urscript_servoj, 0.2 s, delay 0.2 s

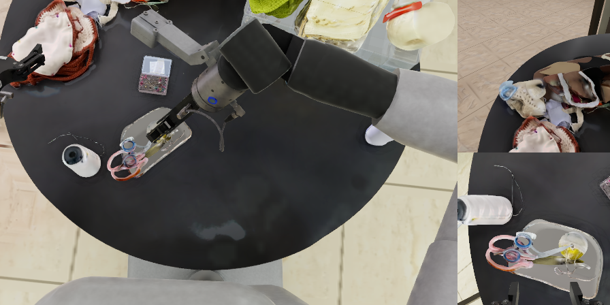R joints 77 32 -86 -100 137 58 -34, 333 61 127, -14 50 -86, 65 -61 -46, 51. L joints 18 47 -12 -126 -57 48 13, 458 313 154, 82 -12 -56, -15 -99 -1, 70. Camera 141 -15 841, 20 -4 -98, 0 -100 4
servoj([1.3384, 0.5580, -1.4970, -1.7372, 2.3981, 1.0164, -0.6004]) # right
rq_move(70) # right
servoj([0.3086, 0.8134, -0.2053, -2.1965, -0.9907, 0.8366, 0.2257]) # left
rq_move(0) # left

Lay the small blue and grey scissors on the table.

servoj([1.4193, 0.5087, -1.6003, -1.7153, 2.4368, 0.9698, -0.5732]) # right
rq_move(76) # right
servoj([0.3225, 0.8428, -0.2123, -2.1912, -1.0184, 0.8157, 0.2327]) # left
